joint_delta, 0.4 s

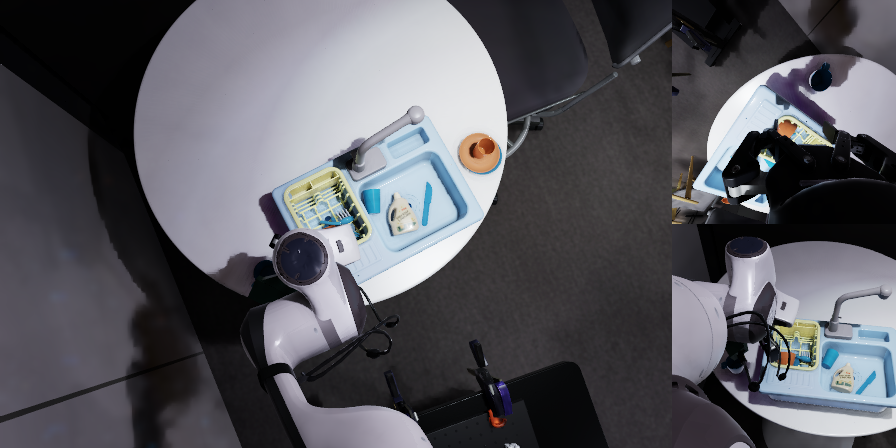R joints 56 24 -41 -116 20 139 50, 599 180 158, 11 0 -99, 71 70 8, 79. Camera 485 161 1145, 16 -6 -99, -33 -94 0

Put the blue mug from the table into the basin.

R490599526650550370625499
